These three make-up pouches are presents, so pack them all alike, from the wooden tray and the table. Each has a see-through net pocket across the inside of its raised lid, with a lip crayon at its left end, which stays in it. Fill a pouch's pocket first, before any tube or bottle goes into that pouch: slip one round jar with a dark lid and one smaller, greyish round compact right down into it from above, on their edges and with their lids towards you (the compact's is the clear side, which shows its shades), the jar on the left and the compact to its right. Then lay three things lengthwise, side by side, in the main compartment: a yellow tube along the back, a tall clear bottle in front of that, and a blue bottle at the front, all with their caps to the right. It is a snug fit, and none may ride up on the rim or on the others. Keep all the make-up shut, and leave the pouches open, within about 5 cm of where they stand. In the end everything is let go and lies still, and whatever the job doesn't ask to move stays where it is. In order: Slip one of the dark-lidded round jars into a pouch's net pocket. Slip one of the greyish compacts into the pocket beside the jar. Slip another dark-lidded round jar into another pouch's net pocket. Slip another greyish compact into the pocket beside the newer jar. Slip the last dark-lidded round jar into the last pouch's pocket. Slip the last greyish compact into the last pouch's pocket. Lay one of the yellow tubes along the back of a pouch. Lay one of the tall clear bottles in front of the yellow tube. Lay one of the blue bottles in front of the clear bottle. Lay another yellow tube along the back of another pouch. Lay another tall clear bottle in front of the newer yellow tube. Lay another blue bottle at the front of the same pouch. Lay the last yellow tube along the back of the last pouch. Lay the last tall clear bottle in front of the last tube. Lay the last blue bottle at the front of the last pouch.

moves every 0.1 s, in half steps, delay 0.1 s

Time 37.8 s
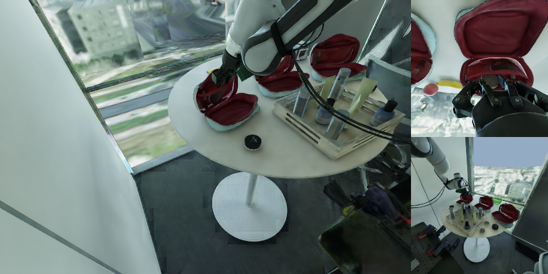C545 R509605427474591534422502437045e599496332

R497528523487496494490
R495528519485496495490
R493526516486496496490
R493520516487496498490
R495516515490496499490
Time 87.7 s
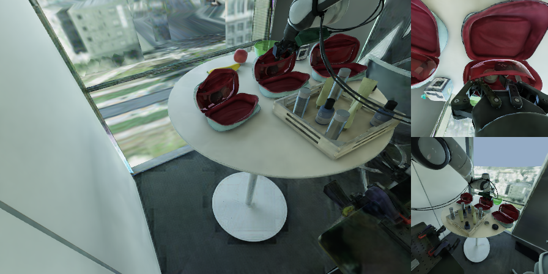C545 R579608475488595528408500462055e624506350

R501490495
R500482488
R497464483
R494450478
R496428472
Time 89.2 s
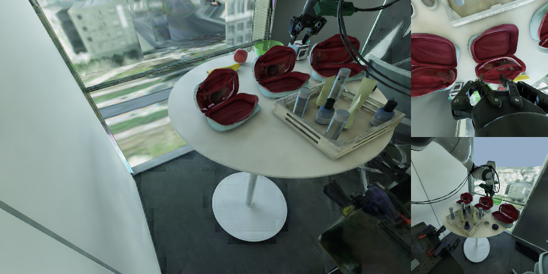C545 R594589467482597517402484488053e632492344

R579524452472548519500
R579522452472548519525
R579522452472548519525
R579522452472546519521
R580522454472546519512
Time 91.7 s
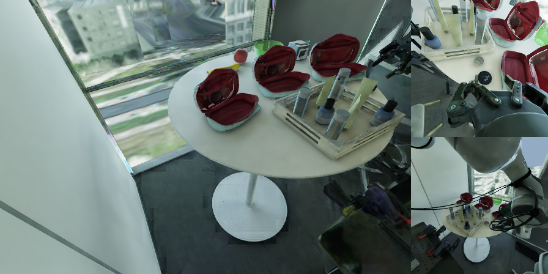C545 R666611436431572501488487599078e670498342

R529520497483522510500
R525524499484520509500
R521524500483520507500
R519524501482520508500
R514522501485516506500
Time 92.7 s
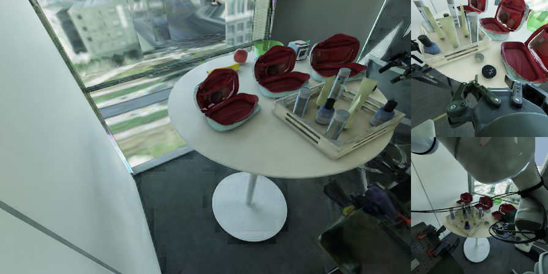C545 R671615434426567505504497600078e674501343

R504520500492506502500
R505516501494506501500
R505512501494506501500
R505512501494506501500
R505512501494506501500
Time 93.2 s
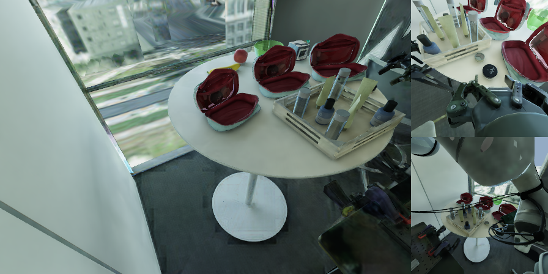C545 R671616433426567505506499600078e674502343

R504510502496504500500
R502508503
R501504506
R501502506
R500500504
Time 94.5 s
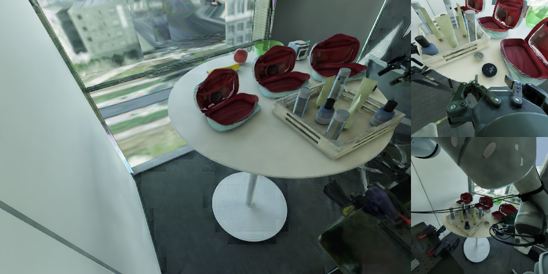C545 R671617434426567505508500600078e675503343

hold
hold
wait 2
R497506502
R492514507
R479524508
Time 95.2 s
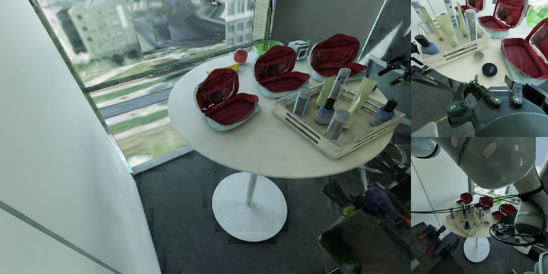C545 R671618434426567505507500600078e675503343

R469532506
R464534505
R463534503
R467528503
R475518501
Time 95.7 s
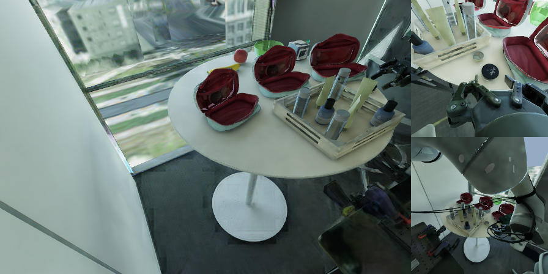C545 R666624435426567504506501600078e674505345

R479512500
R481510499
R481510499
R481510499
R480510498
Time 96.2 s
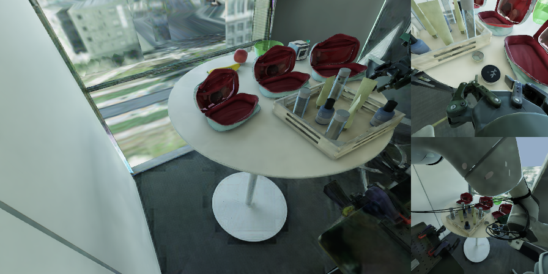C545 R664626435426567504506501600078e673506346

R479510496
R482506497
R486504496
R489500497
R490500499
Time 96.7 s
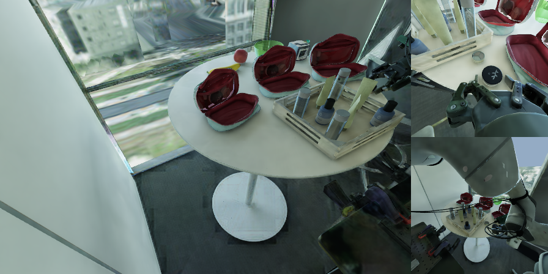C545 R662627435426568503506501600078e673507346

R490500499
R490500499
R492498498
R495498496
R500496496502498499460
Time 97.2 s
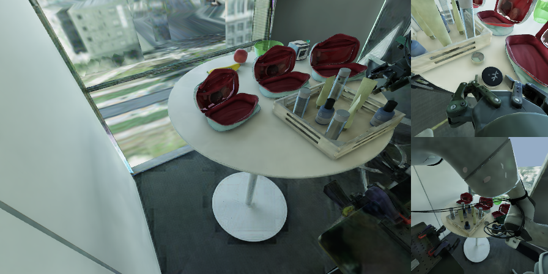C545 R661628435426567505508501600078e672507346

R502494496502498499460
R502492496502498499460
R501492497500498500460
R500494496500500500460
R498498497500500500460
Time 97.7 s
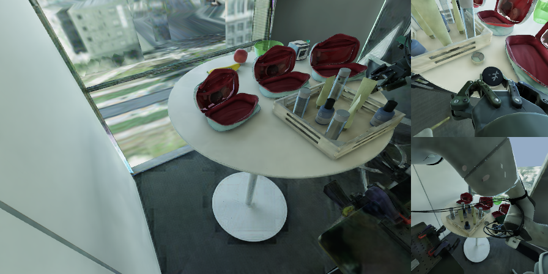C545 R661627435426567505507501600054e672506346

R499498498498500501460
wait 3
R501484495
R505470488
R504452495502498499490
R504436502505494497490
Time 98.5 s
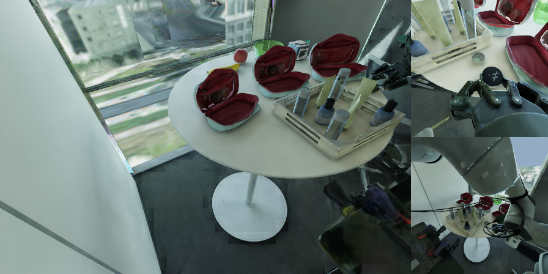C545 R662625435426567505507500600054e671504345

R499440514512488489490
R495450524517480481490
R494462526522474474490
R496472530525470467490
R496480533527468463490
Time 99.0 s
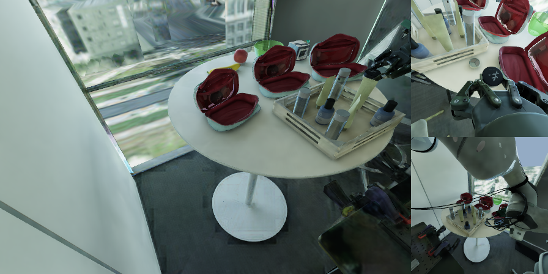C545 R661614441432573507498488599054e667498343

R496482533530466460490
R496484533530466460490
R494484534531466461490
R494484534531468461490
R495484535531468461490
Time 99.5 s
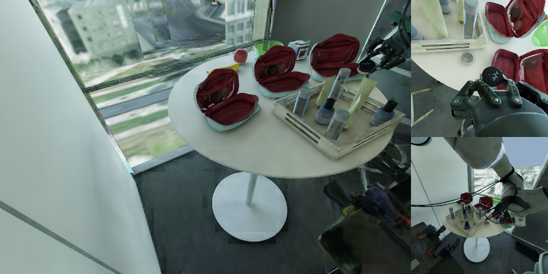C545 R658610449448584512475472593054e660493343

R497484534531466461490
R495482535531466461490
R496482537531466461490
R496480537531466461490
R494480538532466460490
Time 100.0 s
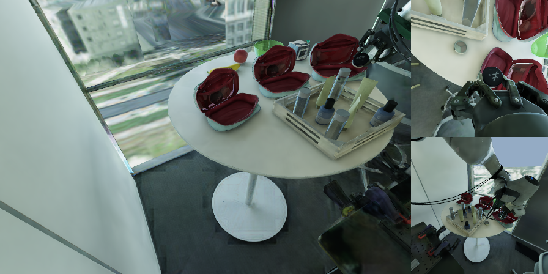C545 R655606457464591521452462579054e654489341

R494478538532466460490
R493478539531466461490
R493476539531466461490
R492476542531466461490
R492474542531466461490
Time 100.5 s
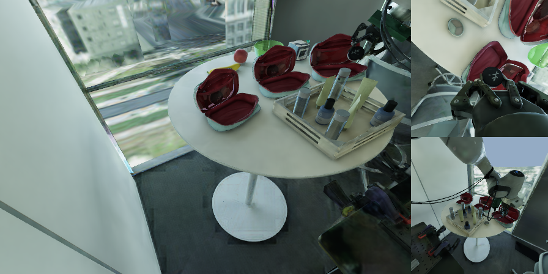C545 R653601465479591535430461560054e649488341

R488476544531466461490
R488476546532466460490
R486476547532466460490
R484478548532466463490
R485480550532466463490
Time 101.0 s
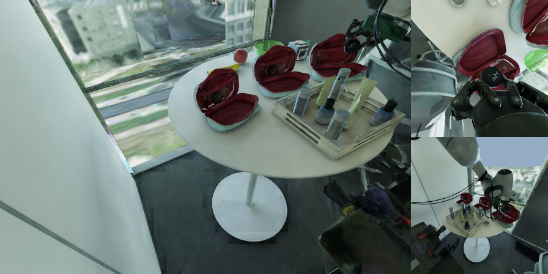C545 R651596473492586550413470538054e645487341

R484482553532466463490
R486484556533464462490
R486486559533464462490
R484486560533466465490
R484484560533466465490
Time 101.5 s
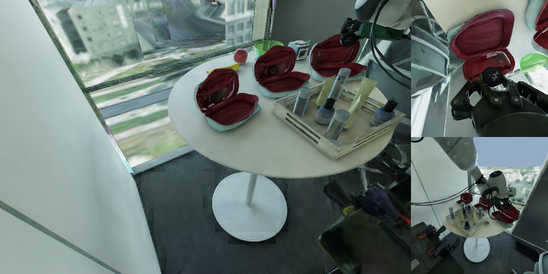C545 R649591481499576565402485515054e644489342

R487490561527472471490
R488496560520478479490
R490500559517482486490
R490502559515486489490
R492508551512490493490
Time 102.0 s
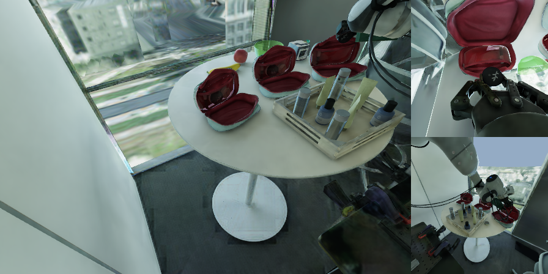C545 R647589486500568573400498502054e645493345

R496516544509492495490
R494520541507494496490
R493522536507494496490
R493518536508494498490
R493512532508494498490
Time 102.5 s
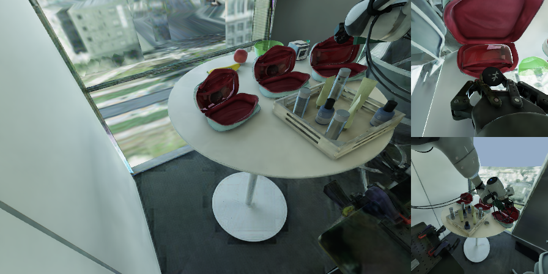C545 R647591488500567574400499501054e645496347

R493508532506494499490
R494504529506494499490
R496502530506496499490
R497502527506496499490
R499504526506496499490
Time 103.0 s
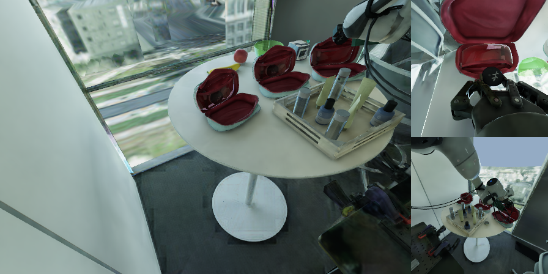C545 R646592490499566575400500499054e646498348

R499504519
R500502512
R500500504
R498496501
R496496498
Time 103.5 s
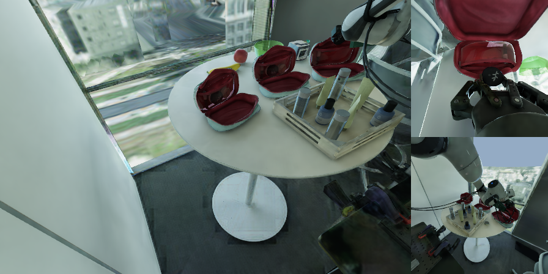C545 R646593493499565576400500498054e647501350

R497496495
R499498494
R499500494
R500500493
R500500493
R500500493
R500500493
R500500493
R500500493
R500500493
R500498496
R500496496
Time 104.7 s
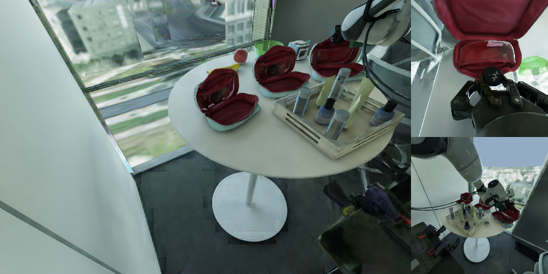C545 R646593492498565576400500498054e647501350

R501496497
hold
hold
hold
hold
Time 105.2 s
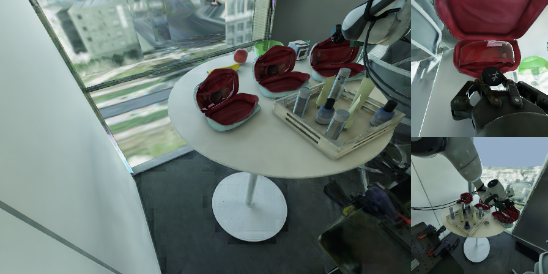C545 R646592492499565576400500498054e647500349

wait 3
R497502506497500499490
R496504514496502500490
R498512524494502501490
R498516536493502504490
R497526539494504506490
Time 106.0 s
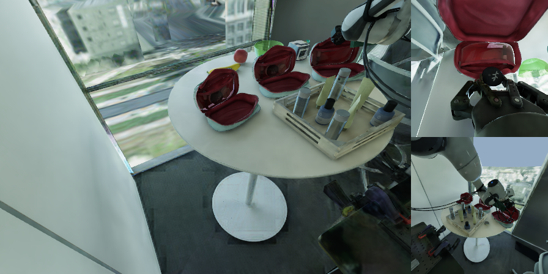C545 R646593492499567574400502497054e645501350

R498540540494504506490
R498554533489506504490
R497562527484506505490
R497556523480506505490
R494546522480504505490
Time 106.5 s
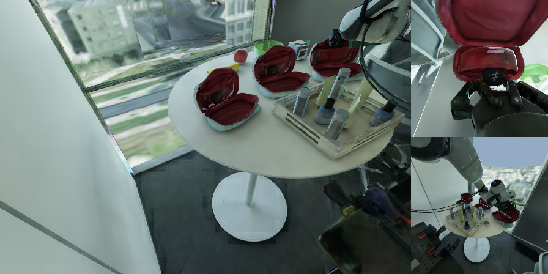C545 R646601493500574567400503497054e643503351

R494538522481504507490
R492534523482504506490
R492536523480506505490
R490540522480506505490
R490534522484504505490
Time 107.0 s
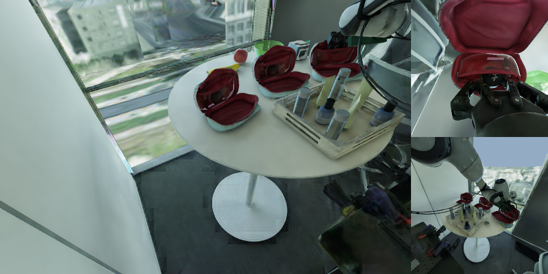C545 R647605493500583556400502497054e641506352

R488532523486504504490
R490534519486504504490
R492532518486504504490
R489530513488504503490
R487526510488502503490
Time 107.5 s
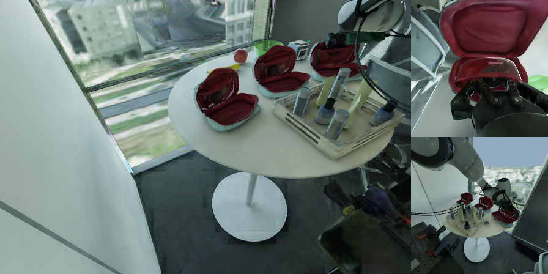C545 R646608492500588548400501498054e640508353

R486524508492502502490
R488520511494502501490
R489518513
R492518514
R493518516
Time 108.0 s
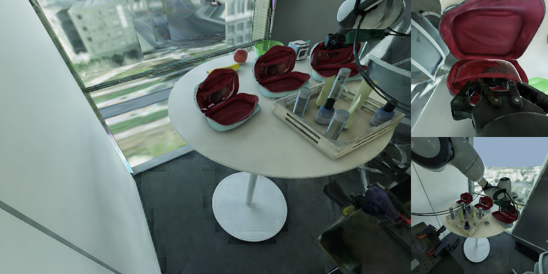C545 R645609492500590545400501497054e639510354

R493518516
R493516516
R495508515
R497500511
R500496507
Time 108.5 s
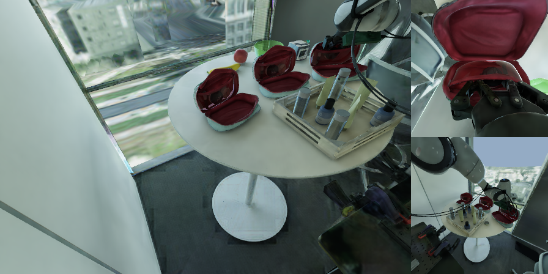C545 R644612493500590544400500499054e639512355

R499494503
R501494502
R502494499
R502494499
R501496497
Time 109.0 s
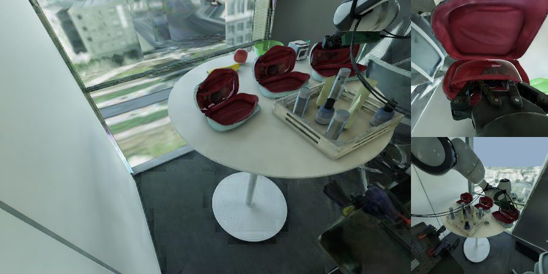C545 R644611494500590544400500499054e639513355

R501496497
R501498497
R501498497
R501498497
R501496497
R501498497
R501498497
R501498497
R501498497
R501498497
R501498497
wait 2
R501502497
R501502495
R501502495
R500502496500500500514
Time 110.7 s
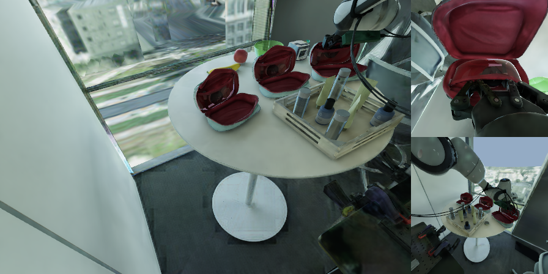C545 R644611494500590544400500499054e639513355

R501502497500500500509
R499502498500500500509
hold
R498492497
R499482491
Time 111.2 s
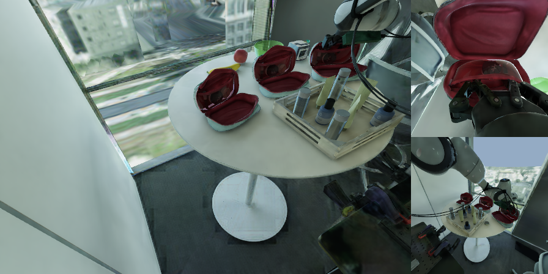C545 R645611493500590544400500499063e639512355

R499466491
R501450490
R500434488
R499424487
R499410482
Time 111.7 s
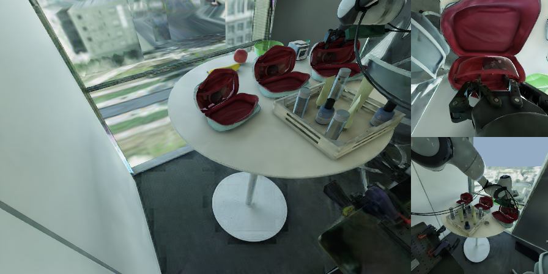C545 R645602493500589546400500499063e639506352

R498400476494500501500
R501410465487506505500
R504424456482510508500
R507462445473518513500
R508496438467522519500
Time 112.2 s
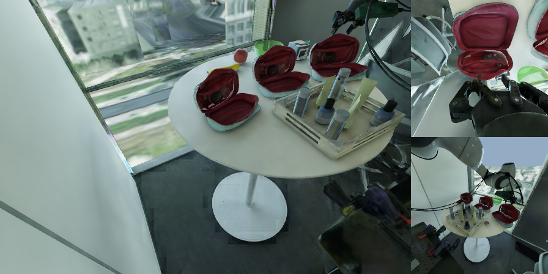C545 R646586488498591541400497503063e640497348

R509522435462526522500
R508534438461528525500
R505536441460530528500
R503532450461530529500
R502528455462530531505
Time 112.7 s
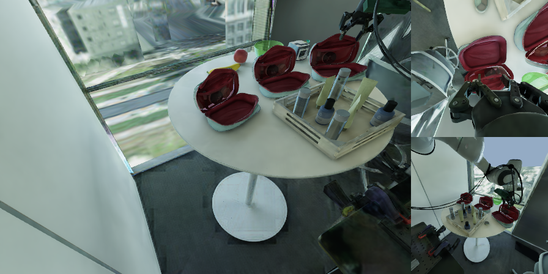C545 R649592473492598517403488522063e643495346

R499528462462530531505
R499534466462532531500
R496538470462532531500
R493540472463530533500
R491540473463530533500
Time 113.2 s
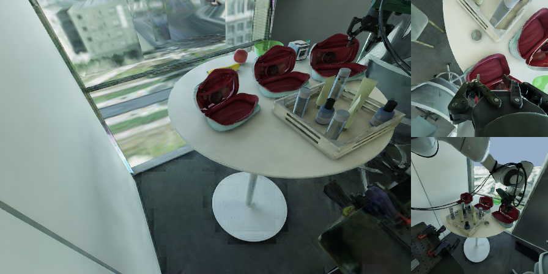C545 R652598460479598495412483544068e648499348

R492538474465530532500
R494536473465532532500
R491536473463532533500
R491536473463532533500
R491536473463530533500
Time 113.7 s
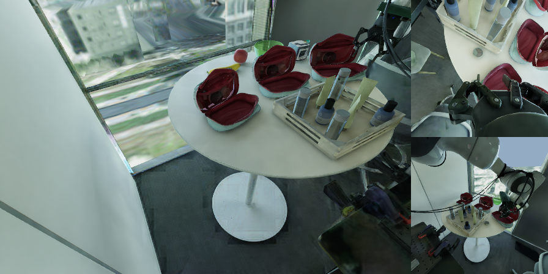C545 R654605448461589477425484565068e655507351

R491536473463530533500
R491534473463530533500
R491532473463532533500
R488528472465532532500
R487522473467530531500
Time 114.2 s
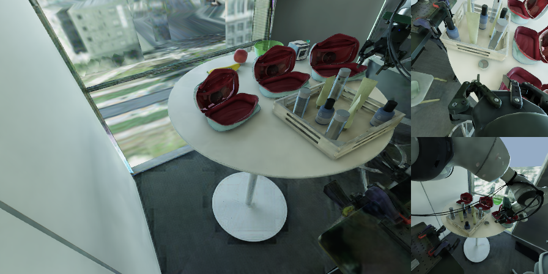C545 R655611437443575465442493581068e662516353

R486512487477522525500
R480510493481520523500
R476508498484516521500
R473506497486514520500
R476506502488512516500
